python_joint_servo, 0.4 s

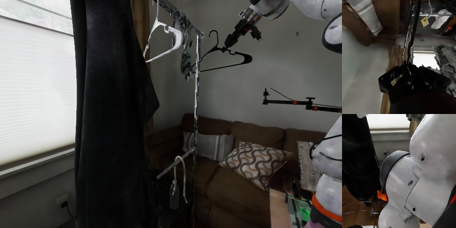R joints -33 -9 -11 -76 25 104 -42, 477 -336 1070, 70 -9 -71, 5 100 -8, 7. Camera 219 591 840, 57 -80 -19, -82 -58 1
arm.servo_j([-0.581, -0.157, -0.191, -1.320, 0.431, 1.810, -0.738])
arm.gripper.move(0.007)

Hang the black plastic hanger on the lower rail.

arm.servo_j([-0.600, -0.280, -0.059, -1.718, 0.039, 1.800, -0.602])
arm.gripper.move(0.000)
